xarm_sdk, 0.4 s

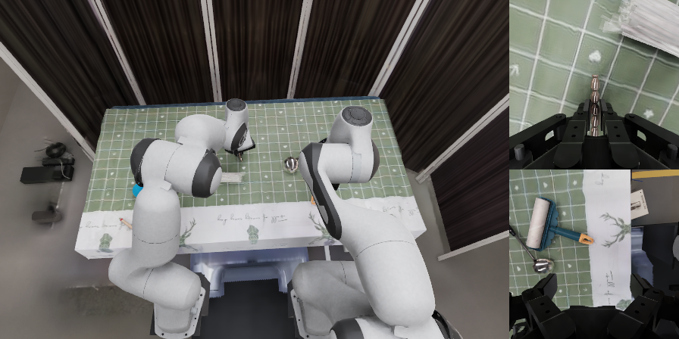R 336 -253 318, 3 -2 -100, -100 0 -3, 85. L 577 56 38, 0 0 -100, -39 92 1, 10. Camera -115 -8 1215, 46 -1 -89, 2 -100 1
right.set_servo_cartesian([336.0, -253.1, 318.5, -178.2, -1.3, -89.8])
right.set_gripper_position(849)
left.set_servo_cartesian([576.6, 55.9, 38.4, 179.7, -0.2, -157.3])
left.set_gripper_position(102)

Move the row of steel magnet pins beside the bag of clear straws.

left.set_servo_cartesian([579.0, 55.9, 28.1, 179.8, 0.1, -157.3])
left.set_gripper_position(4)
